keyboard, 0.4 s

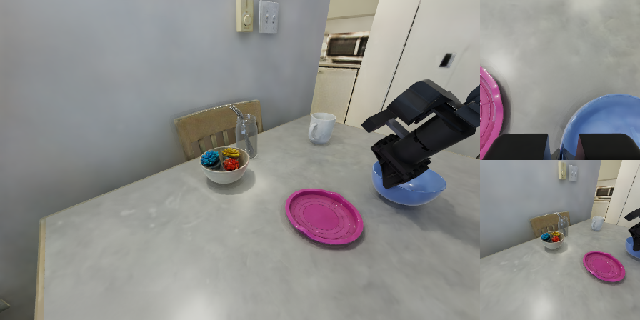R 363 306 371, -11 86 50, 87 -16 46, 3. Camera 374, -1 52 85, 100 2 0

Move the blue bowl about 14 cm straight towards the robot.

> f2 x3
